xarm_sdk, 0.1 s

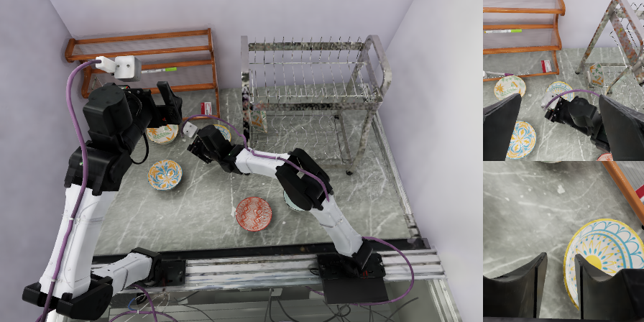R 432 159 60, 63 58 -52, 77 -55 32, 34. L 319 209 448, 96 -21 -19, -18 -97 17, 90. Camera -162 33 973, 50 -2 -86, -4 -100 -1
right.set_servo_cartesian([432.1, 158.6, 60.0, 148.7, -52.5, 80.4])
right.set_gripper_position(314)
left.set_servo_cartesian([318.9, 208.6, 448.3, 138.5, -75.0, 30.2])
left.set_gripper_position(846)

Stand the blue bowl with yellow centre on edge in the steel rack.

right.set_servo_cartesian([447.8, 156.8, 41.0, 147.6, -52.1, 80.7])
right.set_gripper_position(269)
left.set_servo_cartesian([318.9, 208.6, 448.6, 138.4, -75.0, 30.3])
